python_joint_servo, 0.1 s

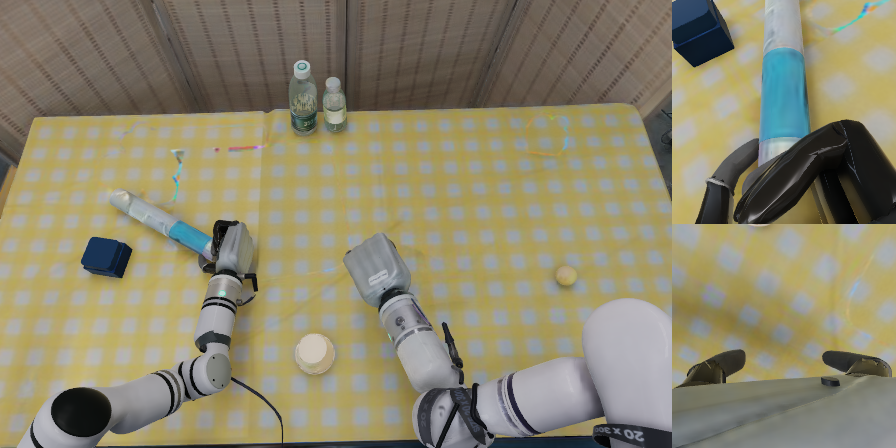R joints 77 -85 8 -109 -8 72 -72, 422 -72 127, 0 0 -100, 85 53 0, 64, tips -16 88 130, -25 141 137, -30 87 92, -42 91 72, -59 88 68. L joints -58 -114 -13 -48 30 49 115, 523 251 25, 23 70 -68, 84 -50 -22, 38, tips 5 92 119, 25 125 139, 32 81 94, 39 80 74, 53 87 60. Camera 204 -10 872, 40 1 -92, -1 -100 -1
right.servo_j([1.343, -1.488, 0.144, -1.899, -0.147, 1.248, -1.248])
right.gripper.move(0.064)
right.move_thumb(-0.016, 0.088, 0.130)
right.move_index(-0.025, 0.141, 0.137)
right.move_middle(-0.030, 0.087, 0.092)
right.move_ring(-0.042, 0.091, 0.072)
right.move_little(-0.059, 0.088, 0.068)
left.servo_j([-1.008, -1.994, -0.219, -0.832, 0.529, 0.859, 2.000])
left.gripper.move(0.038)
left.move_thumb(0.005, 0.092, 0.119)
left.move_index(0.025, 0.125, 0.139)
left.move_middle(0.032, 0.081, 0.094)
left.move_ring(0.039, 0.080, 0.074)
left.move_little(0.053, 0.087, 0.060)

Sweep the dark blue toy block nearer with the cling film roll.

right.gripper.move(0.070)
right.move_index(-0.025, 0.140, 0.137)
left.servo_j([-1.006, -2.012, -0.213, -0.799, 0.544, 0.839, 1.983])
left.gripper.move(0.053)
left.move_thumb(0.005, 0.092, 0.120)
